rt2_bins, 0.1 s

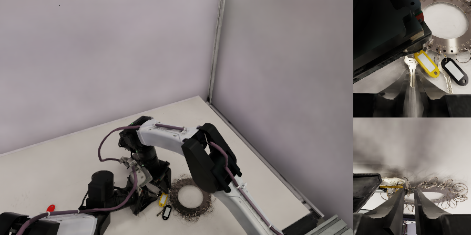R 357 -151 27, -17 -11 -98, 55 -83 0, 16. L 349 -106 26, 9 -94 -33, -99 -11 2, 6. Camera -33 0 714, 67 -33 -66, -44 -90 0

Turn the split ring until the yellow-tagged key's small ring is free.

0 128 128 127 127 128 128 209 128 128 128 128 128 128 255
